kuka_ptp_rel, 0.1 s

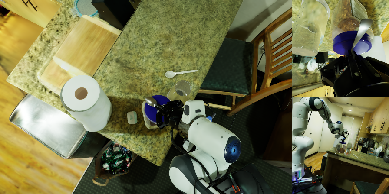R joints 29 -6 -21 -134 30 171 -39, 645 73 189, 68 21 -70, -30 95 0, 7. Camera 520 203 997, 22 -13 -97, -49 -87 0

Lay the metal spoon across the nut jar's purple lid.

PTP_REL {A1 0.01, A2 -0.01, A3 0.01, A4 -0.01, A5 -0.07, A6 0.03, A7 0.08}
GRIP(0.0)
